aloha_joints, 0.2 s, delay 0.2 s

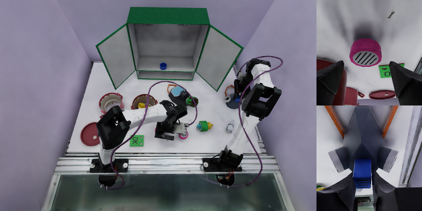R joints -22 133 121 -79 0 -11, 383 -463 67, -3 1 -100, -19 -98 0, 24. L joints -61 110 82 -62 -1 39, 181 32 55, -1 1 -100, -98 17 1, 80. Camera -107 37 850, 49 0 -87, -1 -100 0
[-1.061, 1.922, 1.428, -1.084, -0.011, 0.688, 0.99, -0.386, 2.315, 2.110, -1.376, -0.003, -0.190, 0.29]

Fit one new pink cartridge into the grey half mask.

[-1.060, 1.938, 1.387, -1.011, -0.012, 0.684, 1.00, -0.386, 2.315, 2.110, -1.376, -0.003, -0.190, 0.00]
